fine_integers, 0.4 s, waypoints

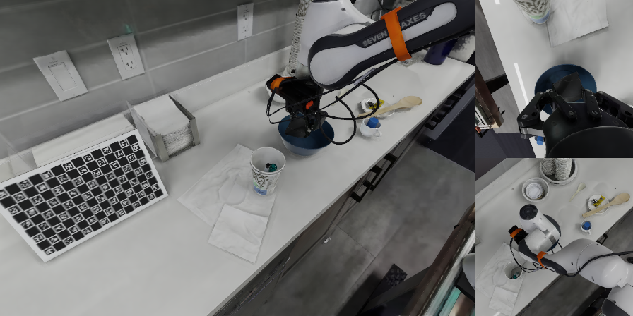R 581 96 87, -3 -1 -100, 100 -9 -3, 55. Camera 268 600 567, 52 -42 -74, -63 -78 0
58093,9591,8652,-23042,-21103,450,5523

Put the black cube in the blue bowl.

58315,8127,5110,-23148,-21195,13,1577
